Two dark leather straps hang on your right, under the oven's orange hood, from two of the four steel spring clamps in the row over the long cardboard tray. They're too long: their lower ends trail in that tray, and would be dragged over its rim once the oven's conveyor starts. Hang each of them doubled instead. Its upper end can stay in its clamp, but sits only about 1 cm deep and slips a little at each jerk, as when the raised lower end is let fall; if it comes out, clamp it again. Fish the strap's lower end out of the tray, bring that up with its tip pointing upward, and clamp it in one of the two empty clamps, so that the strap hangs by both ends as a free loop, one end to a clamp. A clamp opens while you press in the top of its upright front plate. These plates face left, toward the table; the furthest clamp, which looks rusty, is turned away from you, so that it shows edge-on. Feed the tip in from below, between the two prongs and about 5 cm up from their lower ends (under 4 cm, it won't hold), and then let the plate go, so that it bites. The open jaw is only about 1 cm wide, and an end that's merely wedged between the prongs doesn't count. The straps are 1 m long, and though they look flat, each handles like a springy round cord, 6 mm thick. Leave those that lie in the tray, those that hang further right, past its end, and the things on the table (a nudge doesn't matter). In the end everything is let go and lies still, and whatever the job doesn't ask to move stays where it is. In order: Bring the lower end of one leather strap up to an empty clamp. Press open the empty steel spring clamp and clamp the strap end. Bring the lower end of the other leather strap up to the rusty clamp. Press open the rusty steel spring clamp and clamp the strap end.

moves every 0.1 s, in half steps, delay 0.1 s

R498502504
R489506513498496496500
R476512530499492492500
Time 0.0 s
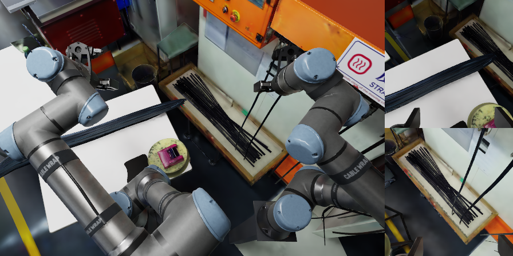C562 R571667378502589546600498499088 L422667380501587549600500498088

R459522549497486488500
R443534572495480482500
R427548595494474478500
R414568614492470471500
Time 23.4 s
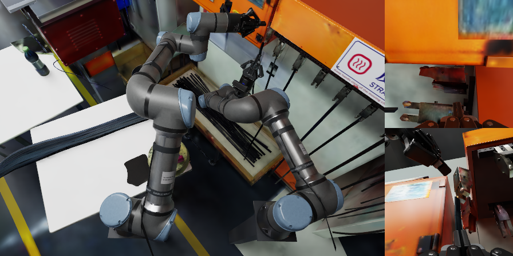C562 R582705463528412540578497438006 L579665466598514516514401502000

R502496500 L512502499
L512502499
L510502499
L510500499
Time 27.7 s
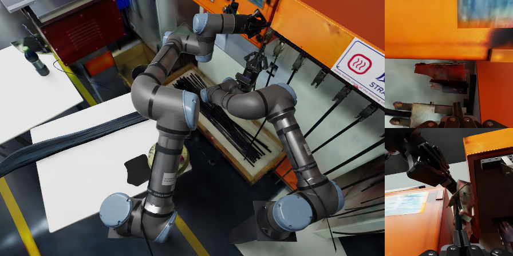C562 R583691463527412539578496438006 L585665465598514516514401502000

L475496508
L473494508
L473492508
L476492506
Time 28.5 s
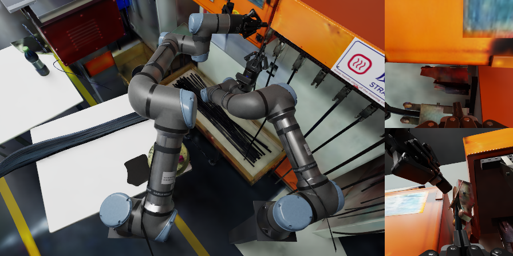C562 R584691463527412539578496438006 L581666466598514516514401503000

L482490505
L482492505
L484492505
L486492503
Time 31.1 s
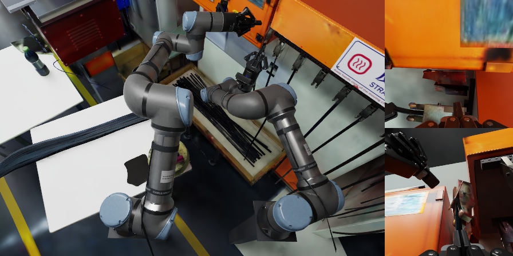C562 R584691463527412539578496438006 L575665468598514516514401503000

R500500500500500500538
R500500500500500500538
R500500500500500500538
R500500500500500500530
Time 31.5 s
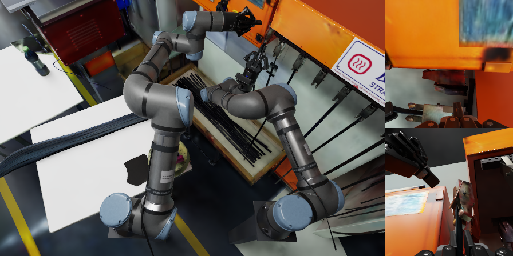C562 R584691463527412539578496438021 L575665468598514516514401502000

R500500500500500500516
hold
hold
hold
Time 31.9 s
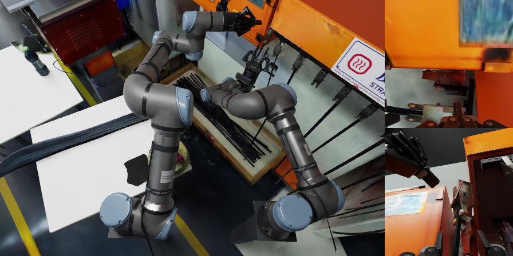C562 R584691463527412539578496438044 L575665468598514517514401502000

hold
hold
hold
hold
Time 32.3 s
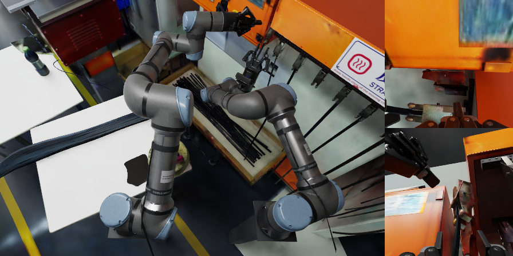C562 R584691463527412539578496438044 L575665468598514517514401502000

R493504491498500502500 L494502494
R483508485494500506500 L487500487
R475512478489500507500 L483500479
R470510474487500509500 L478494472
R468510472487500511500 L474494470
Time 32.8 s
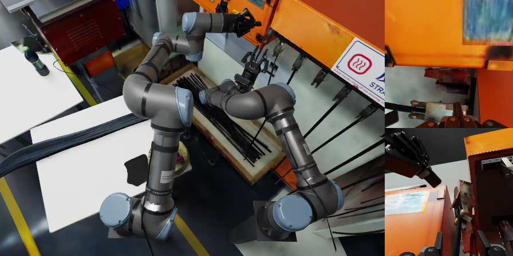C562 R582692462528413542578495438044 L574666467598514516514401503000

R474508474489500509500 L478494474
R472508474487500509500 L478494474
R472508474487500509500 L478494474
R470510474487500509500 L478494474
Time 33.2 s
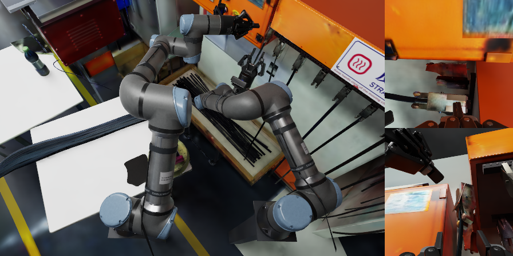C562 R578694459531417547578495438044 L572666463598514516514401503000

R472510474487500509500 L478494474
R472510474489500509500 L480494477
R476508476489500509500 L480494477
R479506481491500507500 L483494481
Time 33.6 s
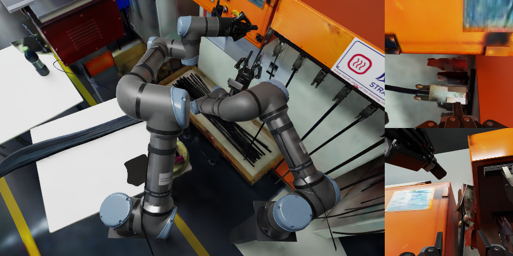C562 R575696456534421551578494438044 L570666461598514516514401503000

R481504483491500507500 L483494481
R481504483492500505500 L485494483
R483504485494500506500 L485494485
R485504485494500506500 L487494485
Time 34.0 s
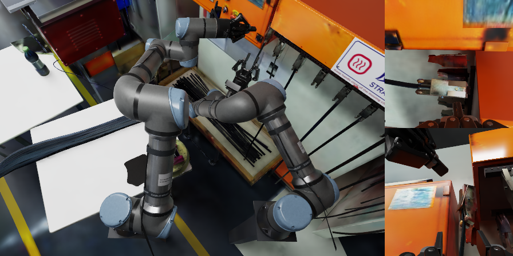C562 R572697454536424554579494438044 L568666458598514516514401503000

R485504487496500506500 L487494487
R487502487496500504500 L489494487
R489502489496500504500 L489494489
R491500489 L491494489
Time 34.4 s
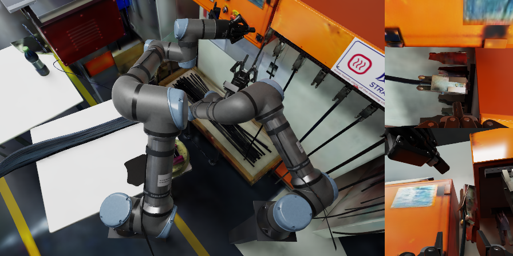C562 R570698452538426556579494438044 L567666457598514516514401503000

R491500491496500504500 L491494491
R493500491 L491494491
R493500491 L493496491
R493500491498500504500 L493496491
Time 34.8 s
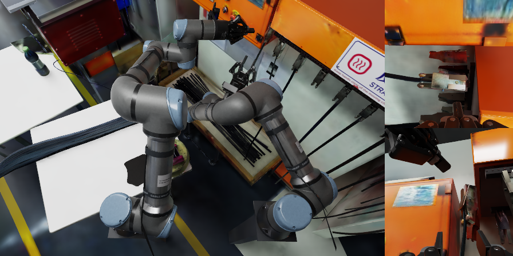C562 R569698451538427557579493439044 L566666456598514516514401503000

R494500494 L492496493
R494500494 L492494493
R494498494498500504500 L492494493
R494498494 L494494494
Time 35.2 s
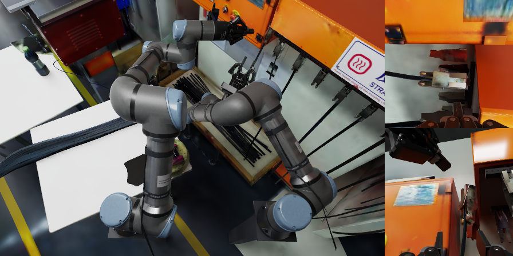C562 R568699451539428558579494439044 L565666455598514516514401503000

R494498494 L494494494
R494498494498500502500 L494494494
R494500494 L492494493
R494500494498500502500 L492494493
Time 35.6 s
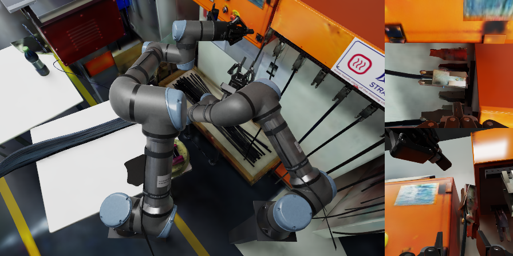C562 R568699450540429558579494439044 L565666454598514516514401503000

R494500494 L492494493
R496498496 L494494496
R498498498 L496496498
R498496498 L496496498
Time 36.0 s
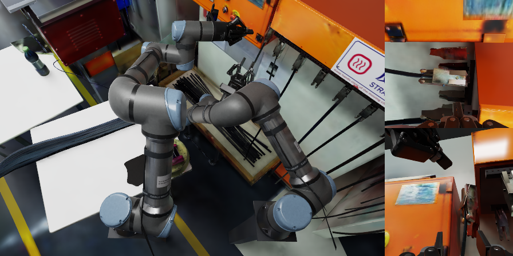C562 R567699449540430559579493439044 L564666454598514516514401503000

R500496498 L496496498
R500496498 L496496498
L498496500
hold
hold
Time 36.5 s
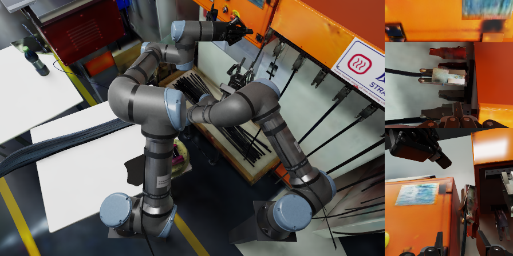C562 R567699449540430559579494439044 L564665454598514516514401502000

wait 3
R498502502498500500500
R493502508492500495500
R487502517487502489500
R478504531477502478500
R469510544470502470500
R458518557461502461500
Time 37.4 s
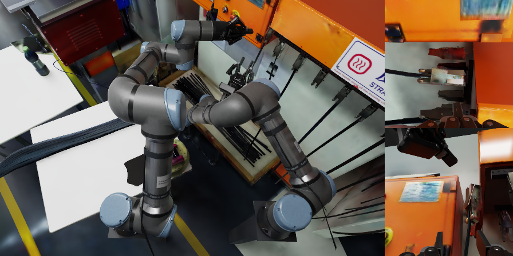C562 R565699451537432563578485439044 L564665454598514517514401502000

R451530571453504453500
R442548582446502444500
R436568592438502438500
R431594600431500431500
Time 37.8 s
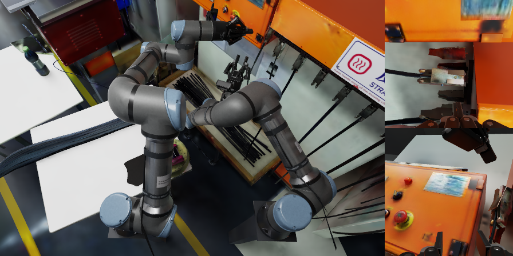C562 R559702460525440576571458444044 L564665454598514517514401502000

R429624603425500427500
R431654602419498422500
R437686596413496420500
R446718585409494420500
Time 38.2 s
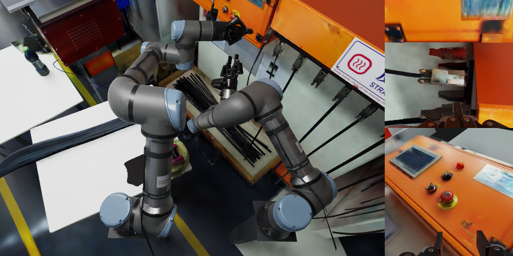C562 R550717473509462592553424463044 L564665454598514517514401502000

R459746569405492419500
R473772548401488419500
R486716527424490439500
R500732506422490441500
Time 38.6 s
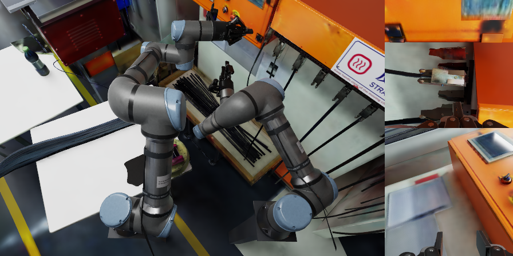C562 R544745481499499600524403499044 L564665454598514517514401502000

R513746485420488440500
R527772460410488438500
R527720462429490451500
R540728439425490451500
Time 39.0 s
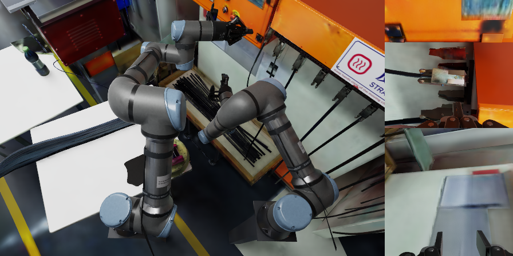C562 R545770480497528596502404528044 L564665454598514517514401502000

R552732415421488453500
R568746388415488450500
R557694404432490461500
R566690386430490461500
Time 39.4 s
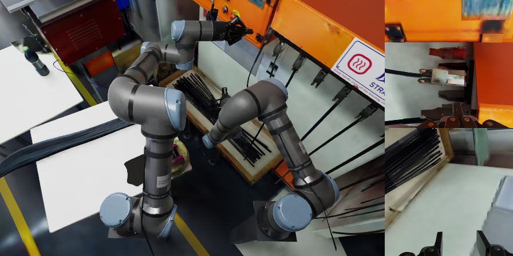C562 R551797472502557582482419556044 L564665454598514517514401502000

R573680371430490463500
R582680353426490463500
R589672342424490465500
R589654340428492467500
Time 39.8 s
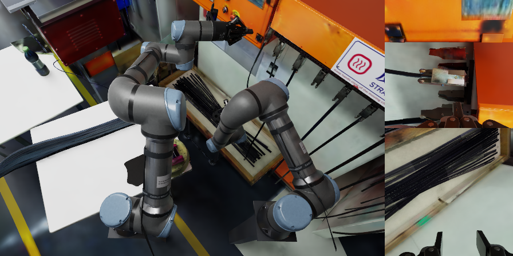C562 R559819457510577563468443576044 L564665454598514517514401502000

R583630347436494472500
R573606363445496476500
R560580386457496481500
R544556415469498488500
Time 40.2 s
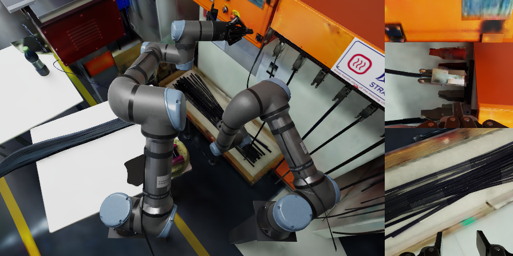C562 R569837437520590538460472587044 L564665454598514517514401502000

R530536446478498493500
R518522467488498495500
R509514483492500497500
R505508490
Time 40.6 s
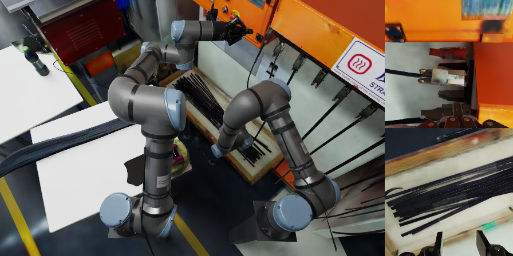C562 R573841431522592531459480589044 L564665454598514517514401502000

R502506494
R502504496
hold
hold
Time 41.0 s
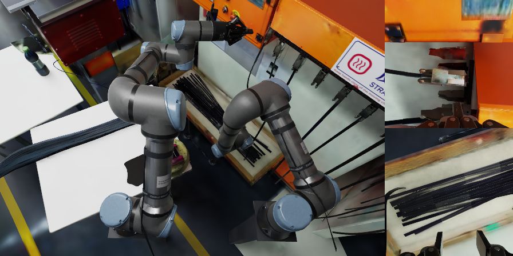C562 R573841430523593529459482589044 L564665454598514517514401502000

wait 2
R499516492500500496500
R496556466497504484500
R499610430496510466500
R504660388498512446500
R518692357505512426500
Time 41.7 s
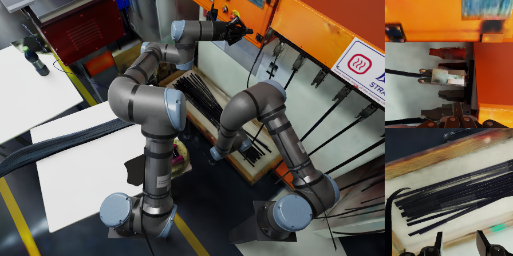C562 R573848427529592528459485590044 L564665454598514517514401502000

R535698342518504415500
R549682345530494410500
R556652361540482415500
R554616389543476427500
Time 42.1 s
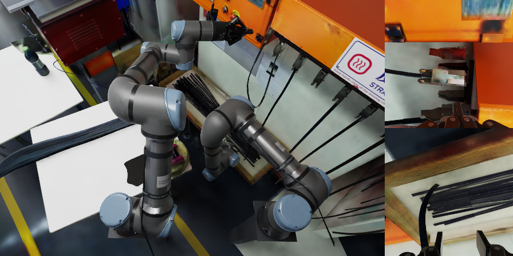C562 R576872408558576530460495591044 L564665454598514517514401502000

R543578423536474446500
R529546454526480466500
R516524475515486481500
R507510488509492491500
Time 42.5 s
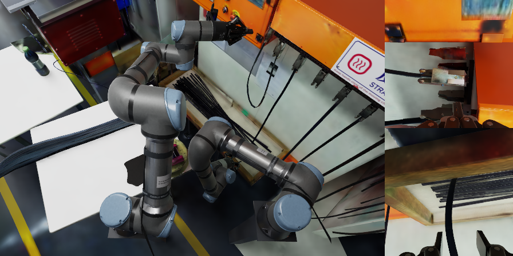C562 R582883397571554545450493586044 L564665454598514517514401502000

R502504494504496494500
hold
hold
hold
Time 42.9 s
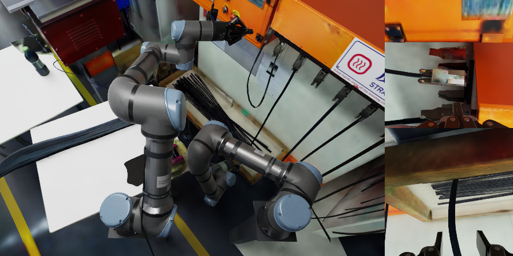C562 R583884396572550549448493585044 L564665454598514517514401502000

hold
hold
hold
R508508505502502494500
R516516507507504488500
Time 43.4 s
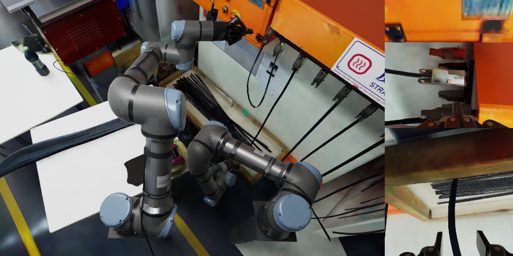C562 R583884396572549549447493585044 L564665454598514517514401502000

R519522509509506485500
R525528510513506481500
R527530510513506479500
R527530510513506479500
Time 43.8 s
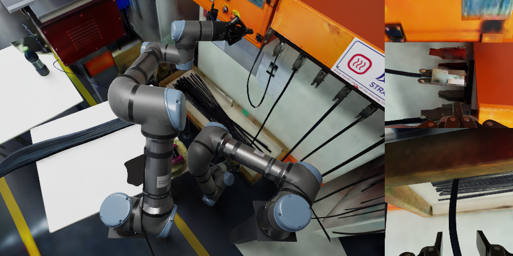C562 R584886397575543549449493585044 L564665454598514517514401502000

R529530510515506479500
R529530512515506479500
R529530510513506479500
R529526512511506483500
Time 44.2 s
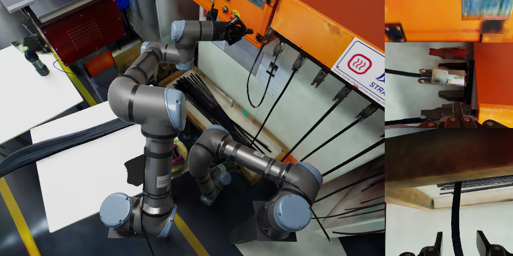C562 R588890398580533550450492586044 L564665454598514517514401502000

R529524512509504487500
R527520512507504488500
R525518512505504492500
R525514512504502494500
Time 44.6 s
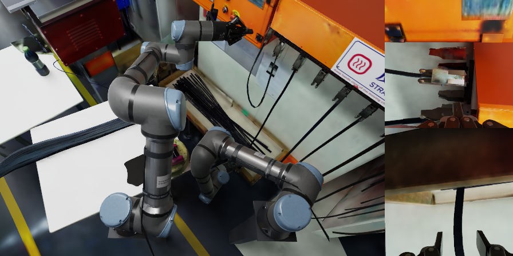C562 R591893400583526549451492587044 L564665454598514517514401502000

R523512512
R521510511
R519510509
R517508509
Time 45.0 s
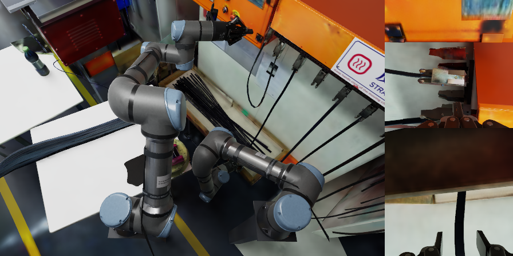C562 R594895402584524549451491587044 L564665454598514517514401502000

R518508507
R516506507
R512504505500500500460
R508502503500500500460
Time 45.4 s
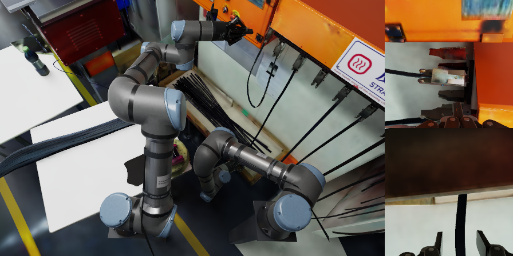C562 R595895402584523549451491587044 L564665454598514517514401502000

R506502502500500500460
hold
R502502500500502500465
R502500500500502500480
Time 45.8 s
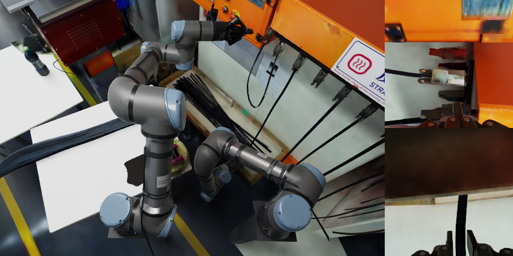C562 R596896403584523549451491587014 L564665454598514517514401502000

R500500500500502500494
R500500498500500500495
R500500500500500500495
hold
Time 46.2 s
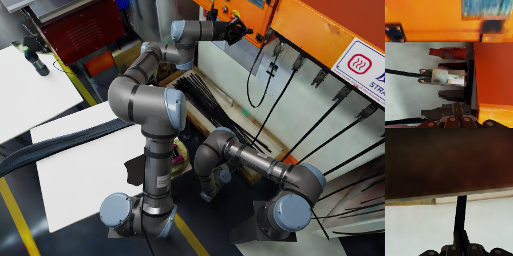C562 R596896403584523549452491587006 L564665454598514517514401502000

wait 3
R498488500
R500476500
R500470500
R498474502
R498482502
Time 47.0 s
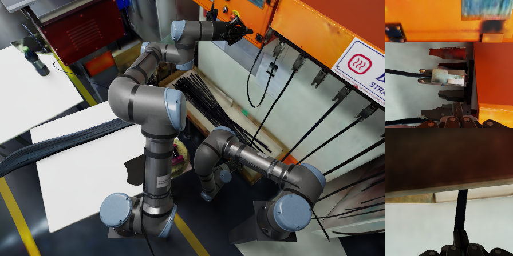C562 R597894403584523549452491587006 L564665454598514517514401502000

R498488502
R498494500
R498496500
hold
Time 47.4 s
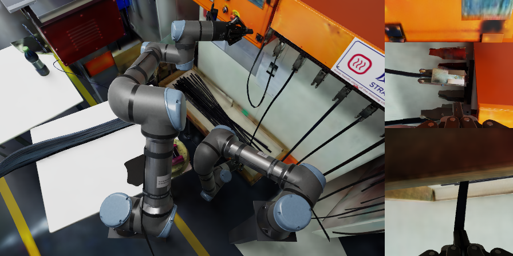C562 R596892403584523549452491587006 L564665454598514517514401502000

R502488496494498496495
R509478493489498491495
R511472491487496487495
R513466489483496485495
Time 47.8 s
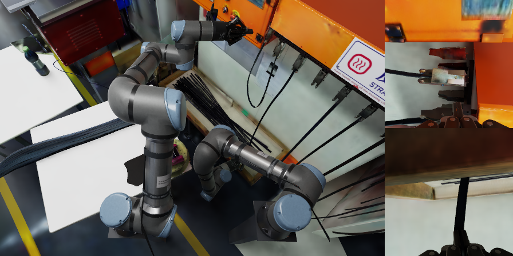C562 R597891402584523549451493587006 L564665454598514517514401502000

R515462487481496483495
R515460487481496481495
R515458487479494481495
R513462489481494483495
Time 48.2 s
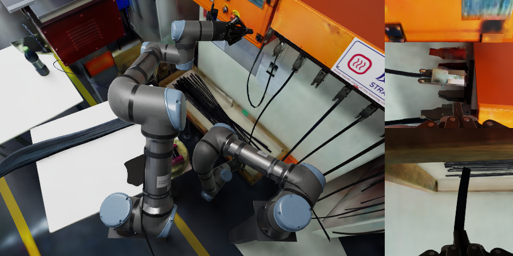C562 R598886401585521549450503586006 L564665454598514517514401502000

R513460489481494483495
R513458489481496483495
R511456489481496481495
R511454491481496481495
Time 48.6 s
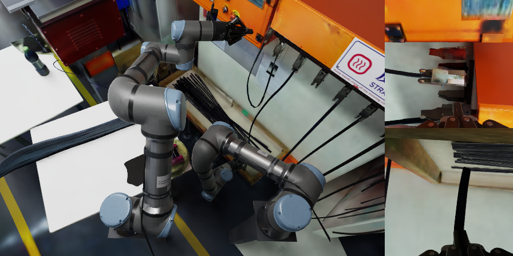C562 R600881399585518549448515584006 L564665454598514517514401502000

R511458491481496481495
R509458493481496481495
R509458493481496481495
R509456493481496481495
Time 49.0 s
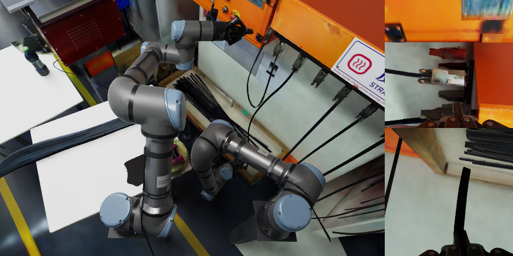C562 R601876398586515549448524582006 L564665454598514517514401502000

R509454493479496481495
R507456492481496483495
R506454494481496483495
R504454494481496483495
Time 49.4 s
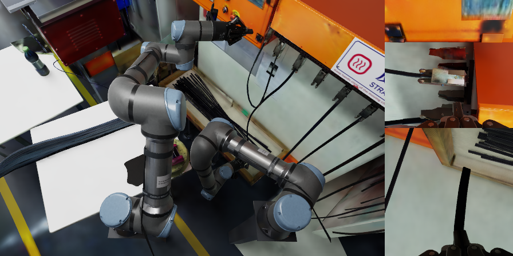C562 R602870397586513550449535579006 L564665454598514517514401502000

R504454496481496483495
R504452496479496483495
R504454496481496483495
R504454496481496483495
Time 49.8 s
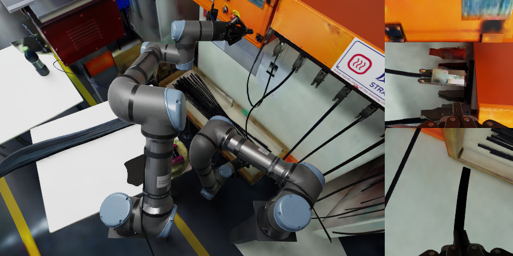C562 R602865397586510550451545575006 L564665454598514517514401502000

R502454496481496483495
R502452496481496481495
R502452498479496481495
R502452498479496481495
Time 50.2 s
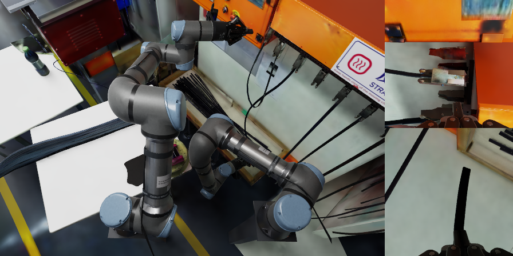C562 R603859396586508551453554570006 L564665454598514517514401502000

R500452498479496483495
R500452498481496483495
R500452498481498483495
R500452500481498483495
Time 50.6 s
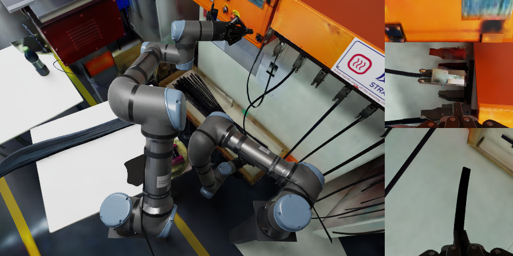C562 R603853396585506552457563564006 L564665454598514517514401502000

R500452500481498481495
R500462500485498485495
R500462500485498485495
R498462500485498485495
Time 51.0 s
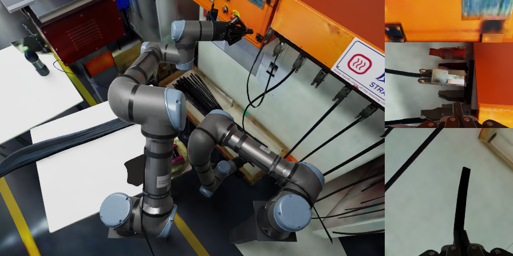C562 R603847396585503552461571559006 L564665454598514517514401502000

R498458500483498485495
R498454500481498485495
R498452500481498483495
R500462500485498487495
